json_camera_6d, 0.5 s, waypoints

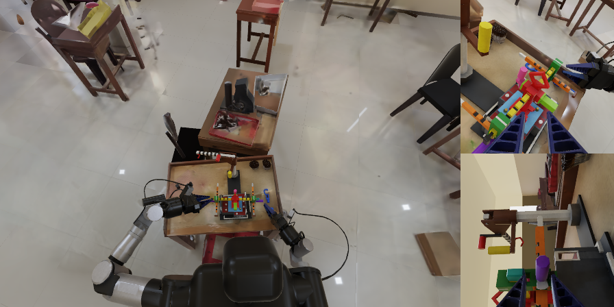R 201 295 1231, -51 -74 43, 1 50 87, 25. L -106 228 1088, 85 -15 51, 51 49 -70, 22. Camera 1338, -2 -50 -87
{"right": {"position": [0.201, 0.295, 1.231], "rotation": [0.860, -0.446, 0.248, 0.007, 0.496, 0.868], "gripper": 0.025}, "left": {"position": [-0.106, 0.228, 1.088], "rotation": [0.145, -0.856, -0.496, 0.508, 0.495, -0.705], "gripper": 0.022}}

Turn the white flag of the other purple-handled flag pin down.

{"right": {"position": [0.216, 0.301, 1.211], "rotation": [0.679, -0.723, 0.127, 0.232, 0.376, 0.897], "gripper": 0.024}, "left": {"position": [-0.106, 0.228, 1.088], "rotation": [0.145, -0.857, -0.494, 0.509, 0.493, -0.706], "gripper": 0.023}}
